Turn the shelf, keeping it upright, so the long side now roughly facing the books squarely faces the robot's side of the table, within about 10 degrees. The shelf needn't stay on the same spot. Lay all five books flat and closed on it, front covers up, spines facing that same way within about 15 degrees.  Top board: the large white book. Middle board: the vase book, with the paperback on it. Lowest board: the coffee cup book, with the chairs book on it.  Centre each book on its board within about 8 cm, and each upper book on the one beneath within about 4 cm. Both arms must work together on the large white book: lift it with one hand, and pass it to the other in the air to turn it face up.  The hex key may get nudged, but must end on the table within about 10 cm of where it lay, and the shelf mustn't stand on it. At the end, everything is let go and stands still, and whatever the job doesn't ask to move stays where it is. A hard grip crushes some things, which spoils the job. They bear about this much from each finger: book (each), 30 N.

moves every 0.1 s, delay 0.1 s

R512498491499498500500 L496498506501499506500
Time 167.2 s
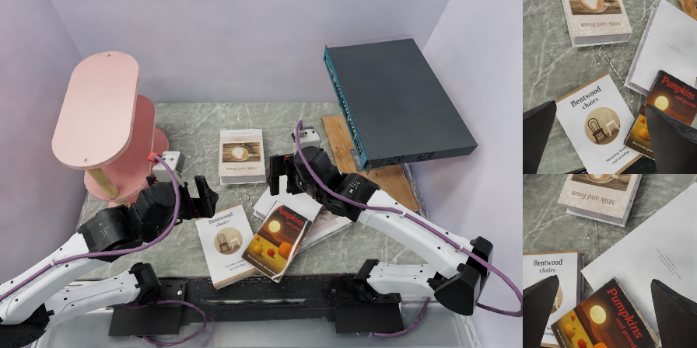C558 R519680360462556573592519533089 L467673342531546583594470482089

R524496482499495500500 L492496513501497512495
R530495478499494500500 L490494516502497515500
R535491473500493501492 L487491519503496518492
R534492471500491500492 L482490520504495520500
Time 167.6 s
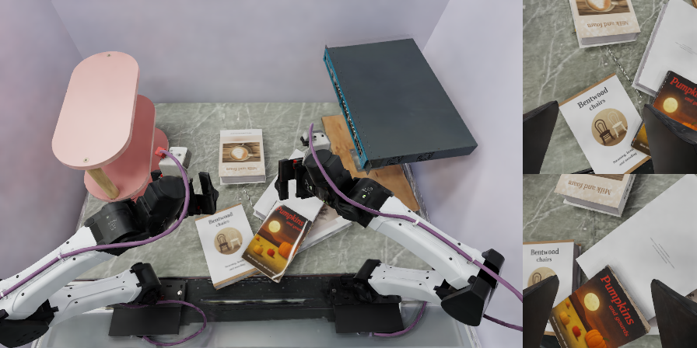C558 R526679356459556572591521535088 L467674345526550582596478483084

R530498473498491498493 L480488519504495519500
R531500471498491497500 L479486521505494520495
R531501470498490497500 L478487521504494522500
R530502471498491497500 L480488519504495521500
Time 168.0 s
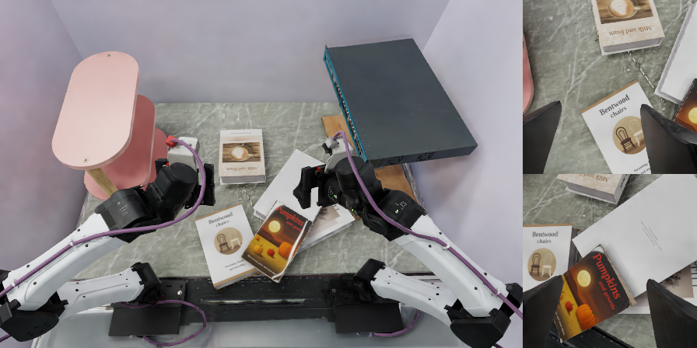C558 R536676349454555570589523540080 L465672350515553583599495485077

R531501469498490497500 L478488520504495522500
R529501466498489497500 L477487521504494522500
R526501468498490497500 L478487520504494521500
R515501476498491498500 L477485522504494523491
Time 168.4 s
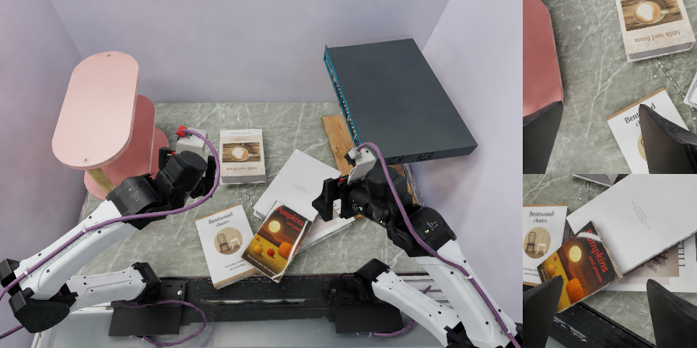C558 R547675341451555568587523544080 L461671356503554584598513488075

R504500484499492498500 L475484523504494526491
R498497491500493499500 L473482526505493529490
R497495495502495500500 L473481527505492530495
R498493498502496500500 L472480527505492531493
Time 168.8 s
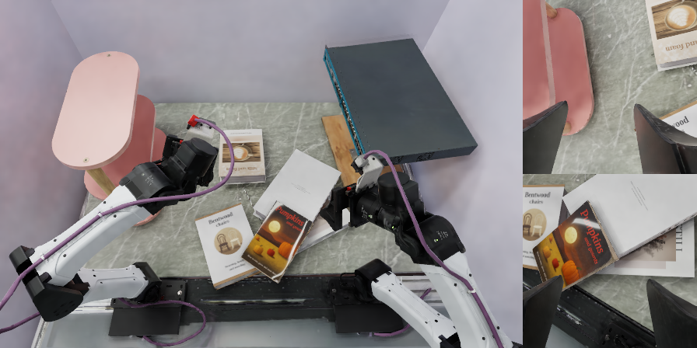C558 R550677336450559564586522546080 L457669363488552585593535492065

R498492499503497501500 L473477527505492531495
R499492499503498501500 L473475528505491530492
R499494500 L474473528505491530495
R500495500 L475473528505491530493
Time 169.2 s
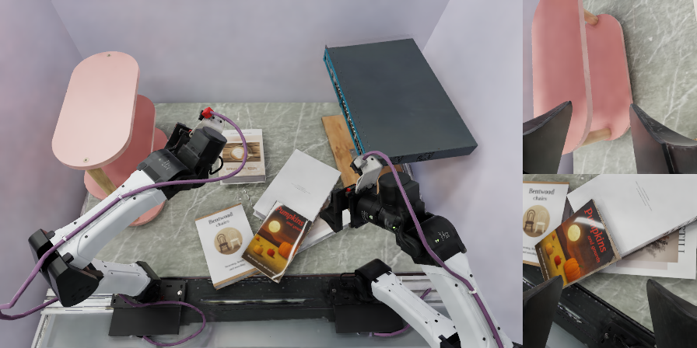C558 R549676336448558563584522549080 L452667371470546584580560496056

R500497501 L475473527505490530500
R500497501 L476471526505490530500
L477470525505490530500
L478469524504489529500
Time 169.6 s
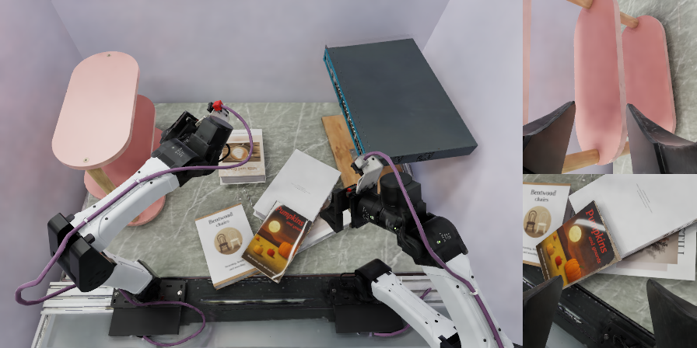C558 R549675336447557563584522550080 L446664380454536581561579500051

L478468523504489529500
L478470522502487529500
L477471521502487528500
L475477518499485527500
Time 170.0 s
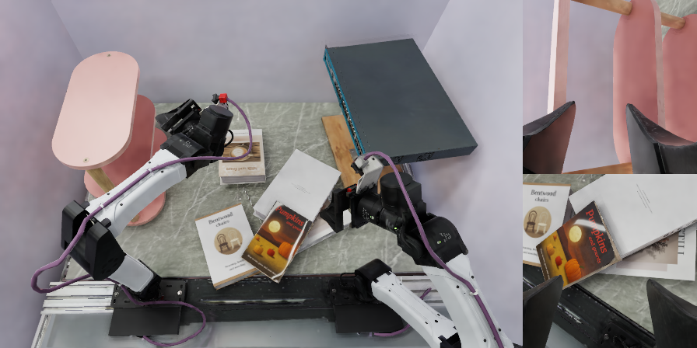C558 R549675336447557563584522550080 L441658388441521578538592503051

L476482515498485524500
L479485512498486520500
L482488507498488516500
L484489504498490512500
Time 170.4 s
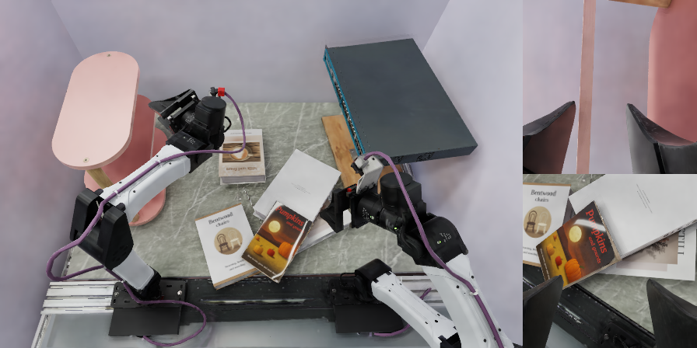C558 R549675336447557563584522550080 L436655394430509571516599503051

L485491501499491509500
L486493501499491507500
L487497501498492507500
L488499501497492506500
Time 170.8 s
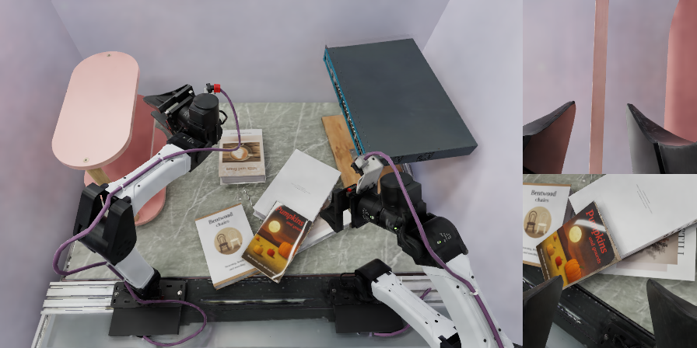C558 R549675336447557563584522550080 L432653396425503567507600503051

L488500501497493506500
L490500499498494505500
L493500498499495503500
L496501497499497502500
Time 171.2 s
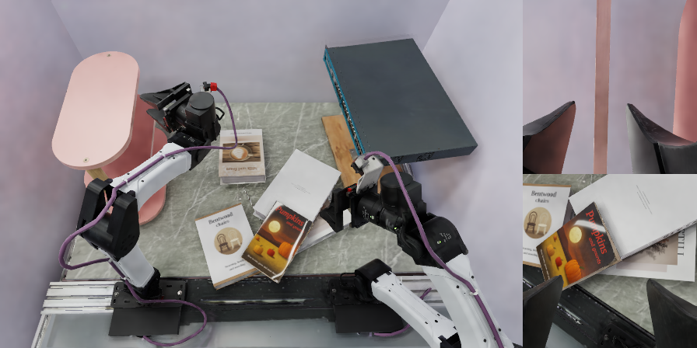C558 R549675336447557563584522550080 L430653397422501563501600501051

L497501497
L497501498
L497502498
L497502498
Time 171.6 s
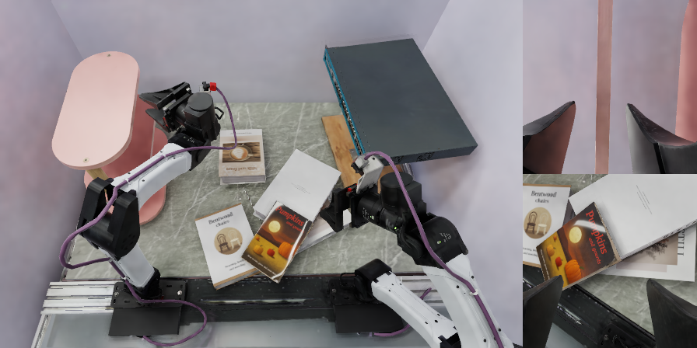C558 R549675336447557563584522550080 L429652397422500562501600501051

L498502498
L499502499
hold
hold
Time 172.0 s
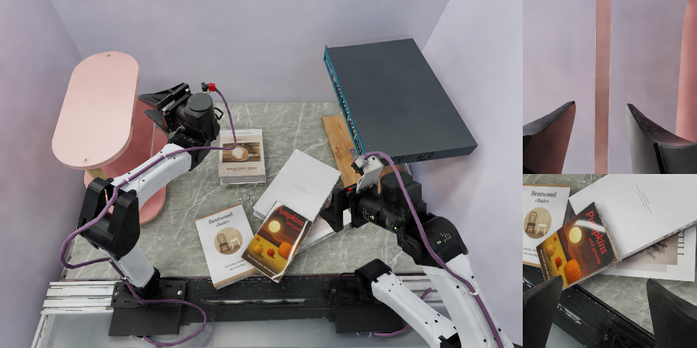C558 R549675336447557563584522550080 L429653397421500561500600500051

hold
L486501499500496500500
L473501497500492500500
L474500497500492500500
L473499496501492500500
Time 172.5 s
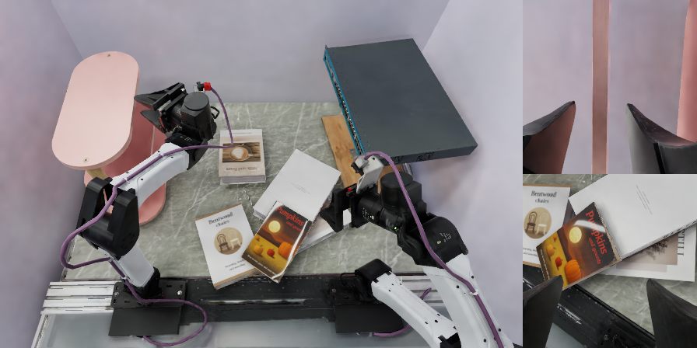C558 R549675336447557563584522550080 L424653396418500557500600500051

L479498496501493500500
L480498497501493500500
L484498497501494500500
L485498498500494500500
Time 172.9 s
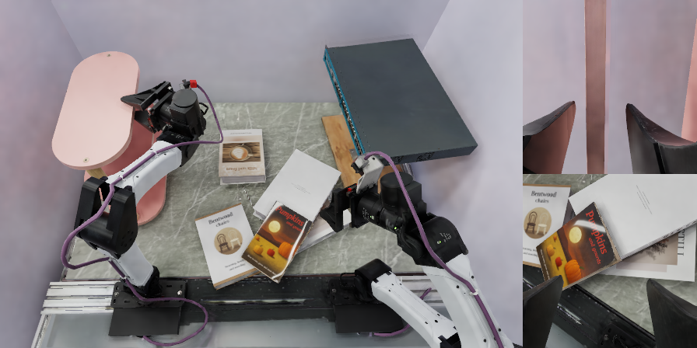C558 R549675336447557563584522550080 L416653395414500550500600500051

L489498499500495500500
L490498499500496499500
L490497499500496499500
L491496499501496499500
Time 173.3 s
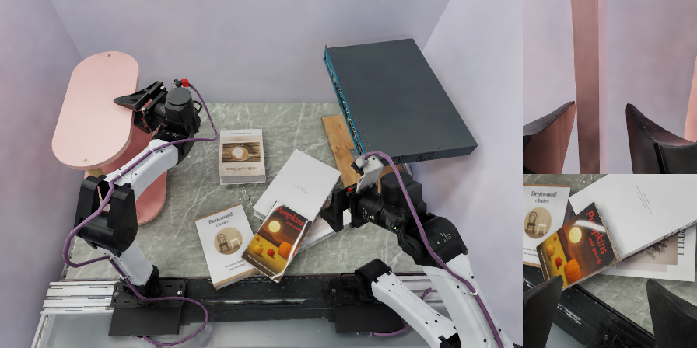C558 R549675336447557563584522550080 L412654395411500545499600499051

L491494499502496499500
L491494500503495499500
L494493500503496499500
L497493501503498499460
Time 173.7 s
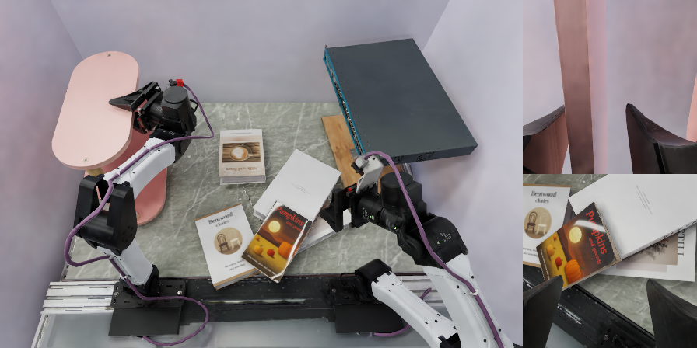C558 R549675336447557563584522550080 L409655394409500541499600497051

L500492501503499499460
L501491501503500499461
L501501500499500500485
L500501500500500500485
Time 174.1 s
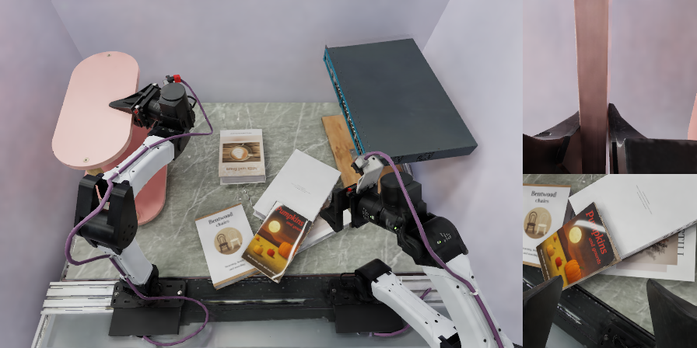C558 R549675336447557563584522550080 L409653394408500540500600501016

L500501500500500500485
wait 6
L502481500501501499490
L504462500503501499490
L510459500504507499490
L514457500506514499490
